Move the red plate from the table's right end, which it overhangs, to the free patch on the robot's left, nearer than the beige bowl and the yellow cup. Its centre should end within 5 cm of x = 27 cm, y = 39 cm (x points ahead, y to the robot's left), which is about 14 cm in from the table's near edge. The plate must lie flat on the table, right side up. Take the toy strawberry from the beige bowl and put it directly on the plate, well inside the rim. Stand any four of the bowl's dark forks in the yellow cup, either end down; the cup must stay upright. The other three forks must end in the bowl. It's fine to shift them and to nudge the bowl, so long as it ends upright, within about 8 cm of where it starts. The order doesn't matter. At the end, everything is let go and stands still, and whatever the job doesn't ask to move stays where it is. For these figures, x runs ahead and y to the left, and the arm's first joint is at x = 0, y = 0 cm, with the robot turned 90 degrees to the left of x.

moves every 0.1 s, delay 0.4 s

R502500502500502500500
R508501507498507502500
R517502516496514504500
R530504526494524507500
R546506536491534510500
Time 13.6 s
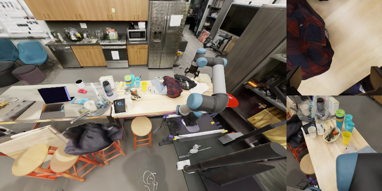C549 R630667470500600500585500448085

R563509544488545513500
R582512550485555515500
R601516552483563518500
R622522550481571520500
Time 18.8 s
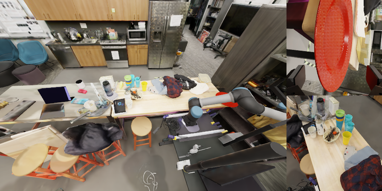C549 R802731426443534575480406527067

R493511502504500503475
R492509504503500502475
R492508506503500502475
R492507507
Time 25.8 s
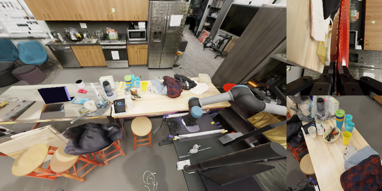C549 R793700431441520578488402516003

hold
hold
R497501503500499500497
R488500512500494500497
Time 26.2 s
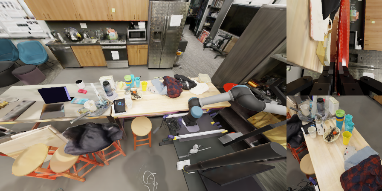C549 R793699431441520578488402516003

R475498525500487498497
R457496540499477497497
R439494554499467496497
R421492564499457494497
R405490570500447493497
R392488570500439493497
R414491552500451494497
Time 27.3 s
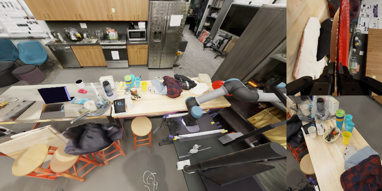C549 R763695454410526535475403505003

R397478532501414495497
R405475529501410496497
R416472529500408497497
R426470531499408498497
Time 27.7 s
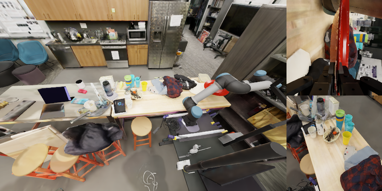C549 R739692464406530486471405490003

R434467537498409498497
R441465543496411498497
R444464550495414497497
R445463556494418497497
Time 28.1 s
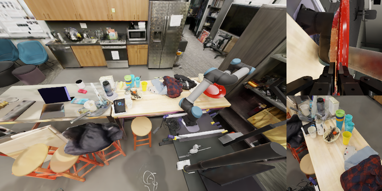C549 R716685470442533426483406471003

R444463560494423496497
R443464561494429496497
R443467559494435495497
R444470555495443495497
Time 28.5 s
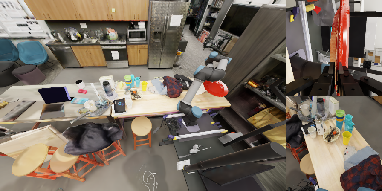C549 R702677480508531405504405469003

R448474548495452495497
R455479539496462496497
R466485529497473497497
R477491519498482498497
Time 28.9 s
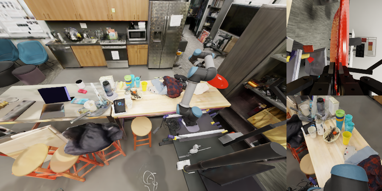C549 R689668494560526424516403480003

R487496511499490499497
R493499506500495499497
R496501504
R498501502
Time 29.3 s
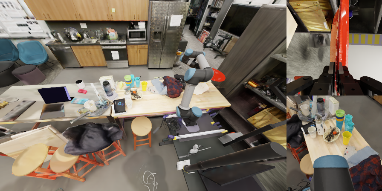C549 R678663503581521445518402488003

R499502502
R499502502
R500502501
hold
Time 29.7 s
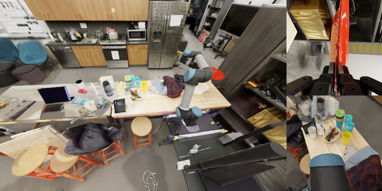C549 R677662504583521448518402489003

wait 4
R497500501499499500497
R488501504500497500497
R474503508500493500497
R456505512500488500497
R436508515500483501497
R416510516500479501497
R397511514500474501497
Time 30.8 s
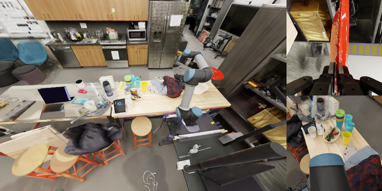C549 R675662505584521450518402489003

R380513509500470501497
R365514501500467501497
R392510497500473500497
R384511488500471501497
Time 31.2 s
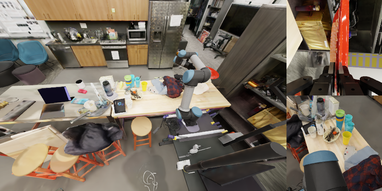C549 R659665508590521462519402492003

R375512476500468501497
R399510478500475501497
R385512466500470501497
R375513452500467501497
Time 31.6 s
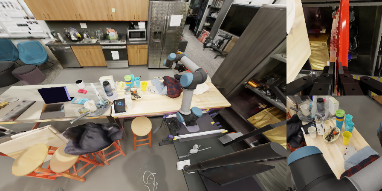C549 R630668509597521486521402497003

R400510458500473501497
R388512443500469501497
R383513427500466501497
R407510438500472501497
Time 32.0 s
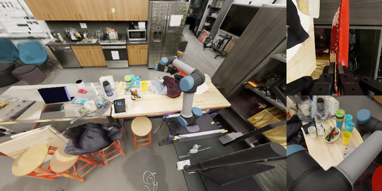C549 R602672503597522509522402503003

R400512421500469501497
R399513406500466501497
R421510422500473501497
R419512407500469501497
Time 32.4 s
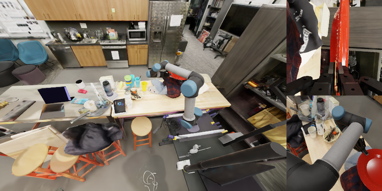C549 R575675489591523534521403509003

R423513395500467501497
R441510415500474501497
R442511402500472501497
R447511395500471501497
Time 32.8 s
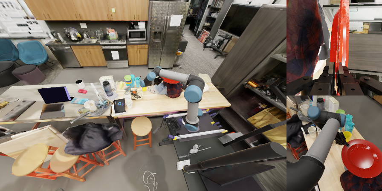C549 R553678469580523556519403514003

R450512384500469501497
R464509407500475500497
R470508407500475500497
R477508410500476500497
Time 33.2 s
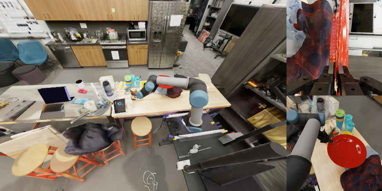C549 R537682446564524573515403518003

R481507411499477500497
R486507417499479501497
R491505430499482501497
R495504448500487501497
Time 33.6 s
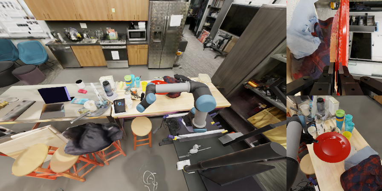C549 R528685422546524586511403521003

R498502466500492500497
R499500481500495500497
R500499490
R500499495
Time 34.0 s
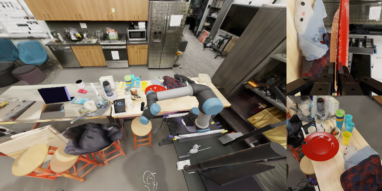C549 R525687403531524592507403523003

R500499498
R500498499
hold
hold
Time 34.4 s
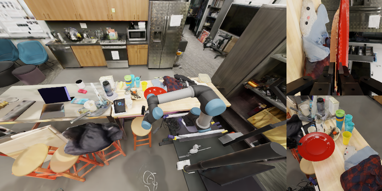C549 R525687398527524593506403523003

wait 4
R498510500
R494537499
R491573499500499500497
R492608499500498500497
R497630500
R501606500
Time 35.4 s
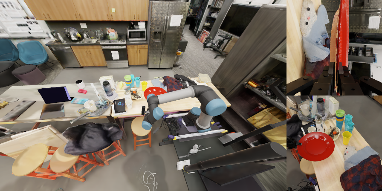C549 R525688398527524593507403523003

R507600501500498499497
R509578501
R508556501
R506536501
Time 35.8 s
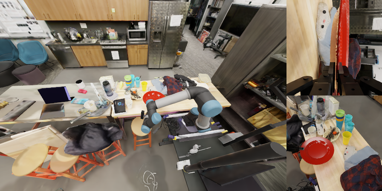C549 R522712397525525594507403524003

R504521500
R502512500
R501508500
R501505500
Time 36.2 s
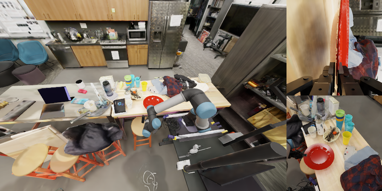C549 R524729398524525594507403524003

R500503500
hold
hold
hold
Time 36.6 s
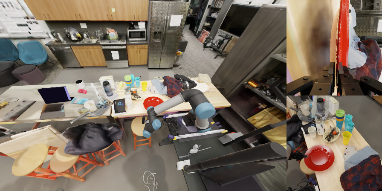C549 R525732398524525594506403524003

R500498500
R500498500
R500502500
R500505500501499500497
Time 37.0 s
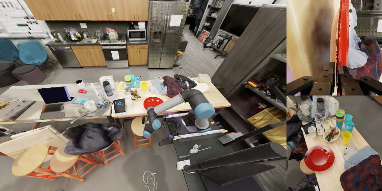C549 R525732398524524594505403524003

R500508500
R500511500502499500497
R500512500
R500512500
R500512500502500500497
R500511500
R501510500
R501509500
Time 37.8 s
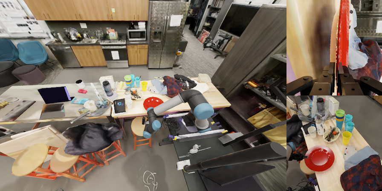C549 R525735398523523594505403522003

R501508500
R501508500501500500497
R500507500
R500507500
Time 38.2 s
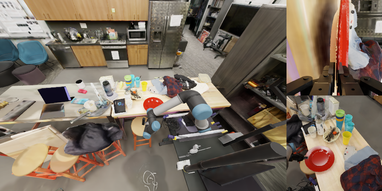C549 R525737398523522595505402521003

R500506500
R501505500501500500497
R501505500
R501505500
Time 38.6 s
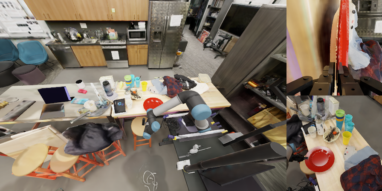C549 R525738398523521595505402521003

R501505500
R500505500501500499497
R500505500
R500505500
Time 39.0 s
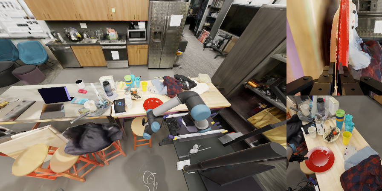C549 R525739398523521595505402520003

R500505500
R500504500
R500503500
R500503500
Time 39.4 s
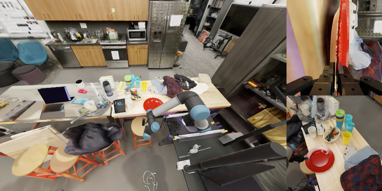C549 R525740398523520595505402519003

R500502500
hold
hold
hold
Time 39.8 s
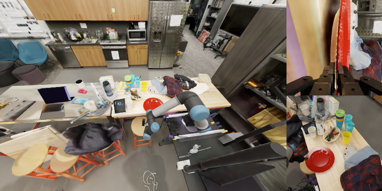C549 R525741398523520595504402519003

hold
R500500500500500500514
R500500500500500500513
R501500500500500500513
R501500500500500500513
hold
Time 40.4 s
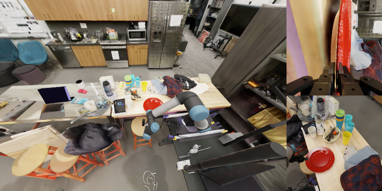C549 R525742398523520595504402519003

hold
hold
hold
hold
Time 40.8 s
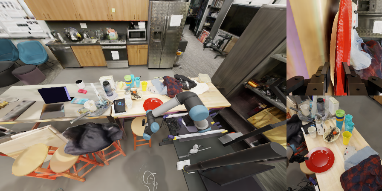C549 R525742398523520595504402519016

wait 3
R498499494
R496499489
R495499483
R495500484
R494500482499499495500
R494500481498498490500
R493501479497497485500
R494501482497498486500
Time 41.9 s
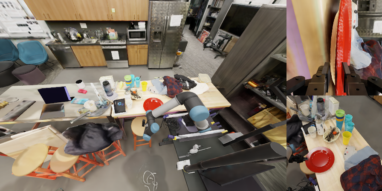C549 R524741395523520595505402519016

R495494485496497481500
R496486488494496477500
R499486498495496479500
R501489507495496481500
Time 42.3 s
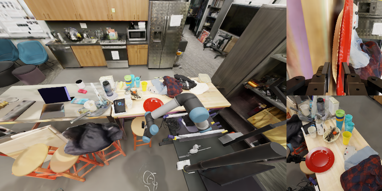C549 R523741390523520595497402521016

R503493515496497485500
R504496520497498488500
R505498522497498490500
R505498523498498491500
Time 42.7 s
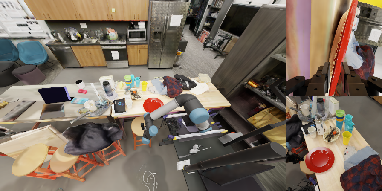C549 R523739388524519595480405524016

R505499522498498492500
R504499517498499494500
R504499516499499496500
R503499515
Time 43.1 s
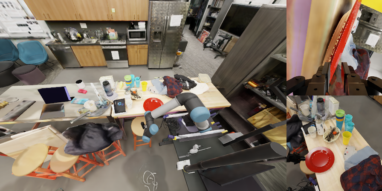C549 R524738393524519595470408526016

R503499515
R503499515
R503499514
R502499513
